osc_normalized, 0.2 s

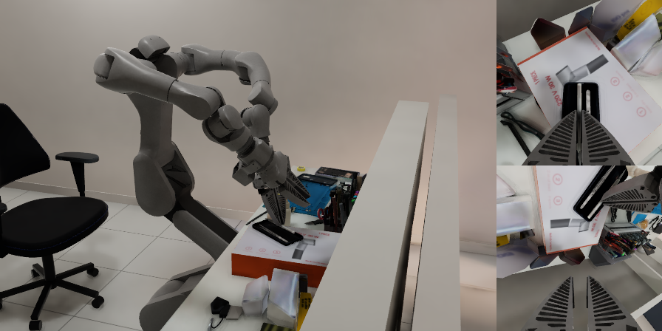R 643 -338 259, 55 45 -71, -22 89 40, 24. L 537 -215 117, 32 -19 -93, -51 -86 0, 6. Camera 964 -1665 852, -32 88 -34, 94 34 0

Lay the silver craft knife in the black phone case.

[0.000, 0.000, 0.000, 0.000, 0.000, 0.000, 0.59, -0.004, 0.001, -0.010, 0.000, 0.000, 0.000, 0.97]
